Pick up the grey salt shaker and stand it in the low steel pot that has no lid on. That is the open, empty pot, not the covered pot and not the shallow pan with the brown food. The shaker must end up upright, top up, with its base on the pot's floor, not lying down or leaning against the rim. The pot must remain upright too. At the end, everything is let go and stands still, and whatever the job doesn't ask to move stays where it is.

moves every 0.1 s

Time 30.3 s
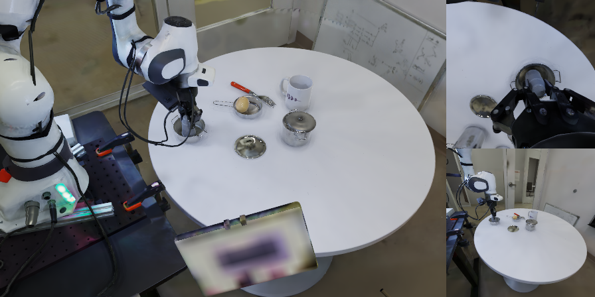C548 R473703457498600498437501578038e441538423

R502505503
R502504503
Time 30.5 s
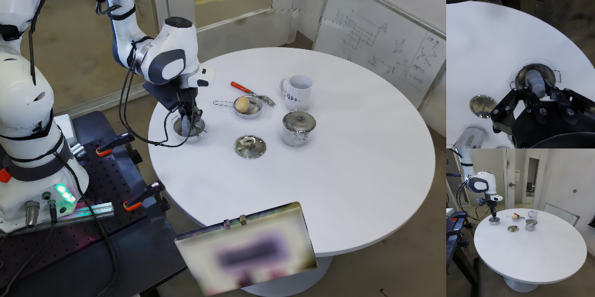C548 R473703457499600498437501578038e441539423

R502503503
R501503502
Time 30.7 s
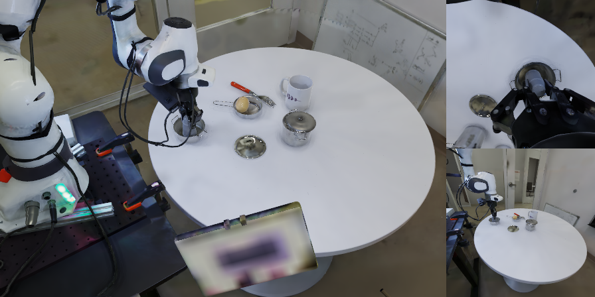C548 R474703458500600499438500578038e441539423

R500503501
hold
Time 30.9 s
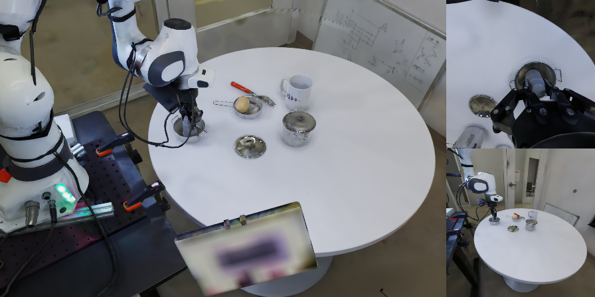C548 R474704458500600500438500578038e441539424

hold
hold
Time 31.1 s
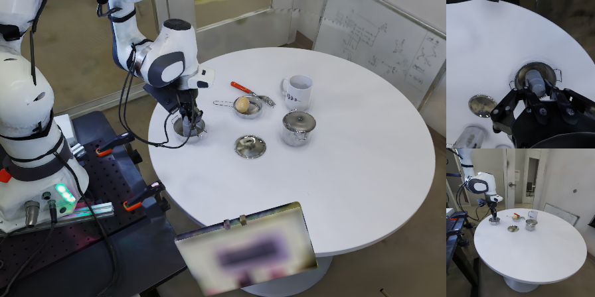C548 R474704458500600500438500578038e441540424

hold
R500499499500500500518
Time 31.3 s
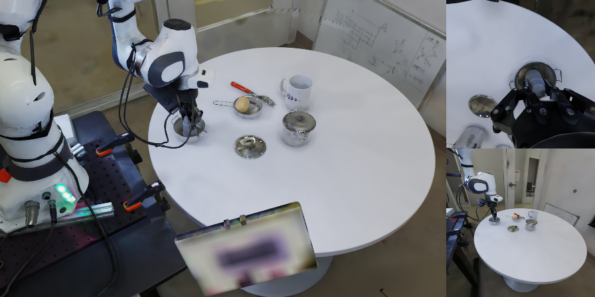C548 R474704458500600500438500578038e441540424

R500499499500500500518
R500498499500500500518
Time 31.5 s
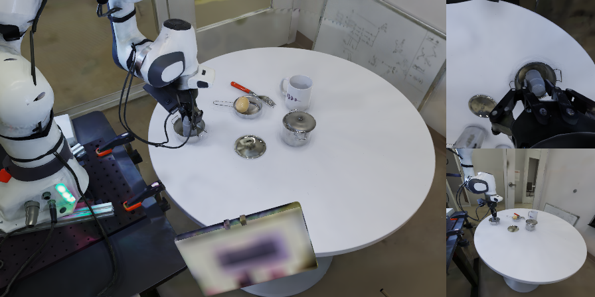C548 R474704458500600500438500578048e441540424

R500498499500500500512
R500497499
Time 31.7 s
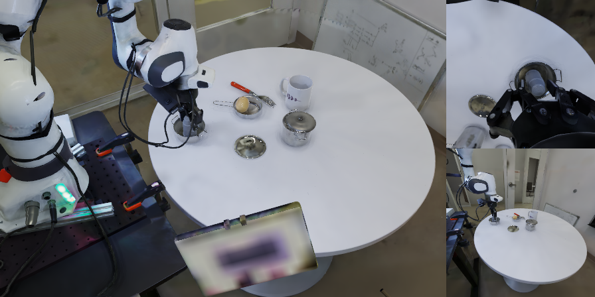C548 R474704458500600500438500578056e441540424

R500496499
R500487499
R500477499
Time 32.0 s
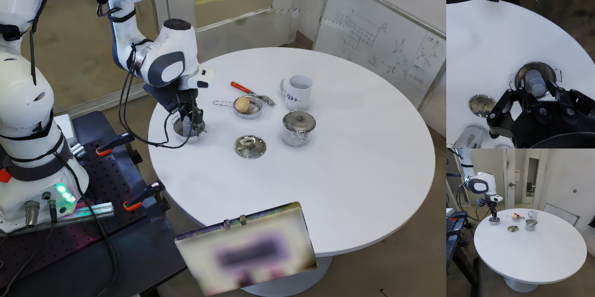C548 R474704458500600500438500578056e441539424

R499458499500500501532
R498442498500500501532
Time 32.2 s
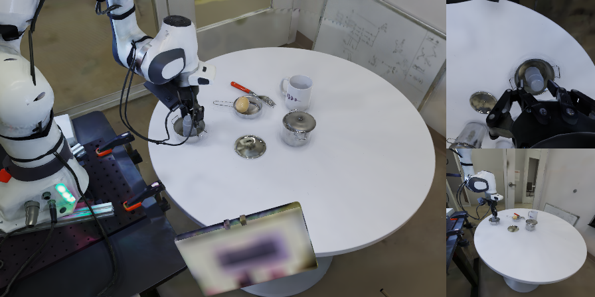C548 R475700459501600501438500578063e440537422

R496425495499500501529
R493415493499500501520
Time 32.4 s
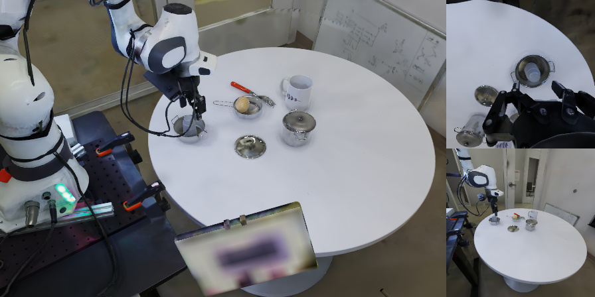C548 R476692460501600501438500578080e435532417

R491432491499499502511
R490454490
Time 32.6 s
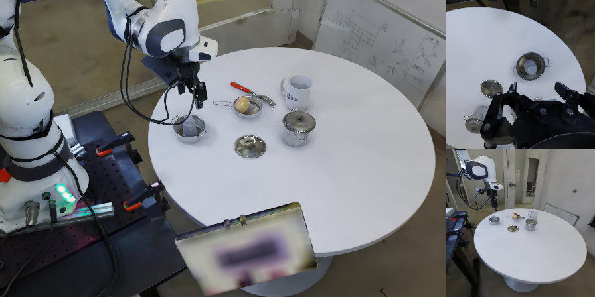C548 R477682461501600501438500579087e429526410

R489476490
R489491490
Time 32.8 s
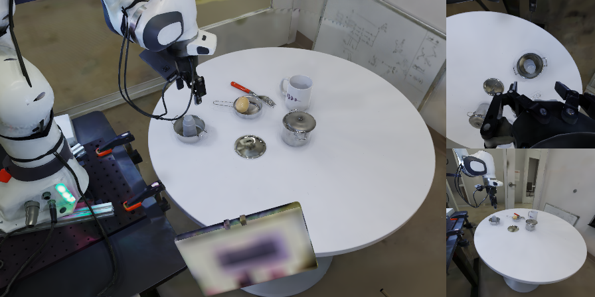C548 R476678460501600501438500579087e427524407

R491496492
R492497494
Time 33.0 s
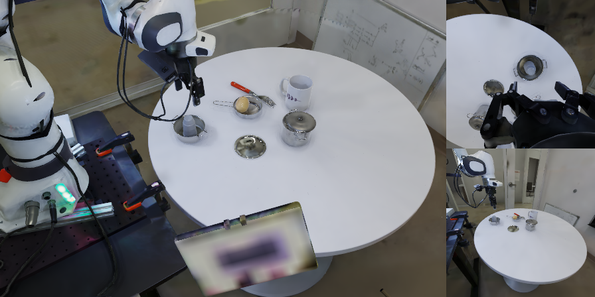C548 R475679459501600500438500578087e426524407

R495495496
R498494497
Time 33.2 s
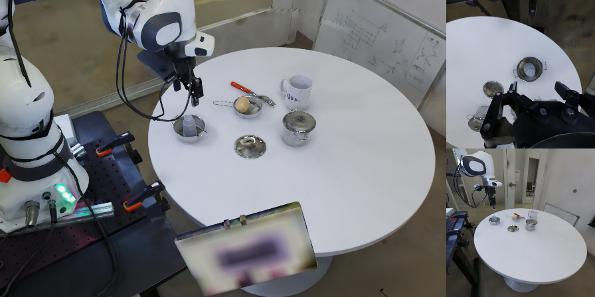C548 R474679458500600499438500578087e426524407

R500495498
R500497499
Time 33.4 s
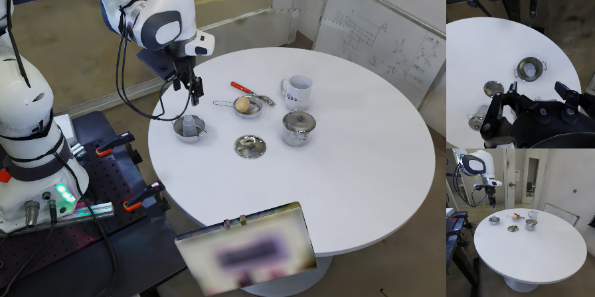C548 R474678458500600500437500578087e426523406

hold
hold
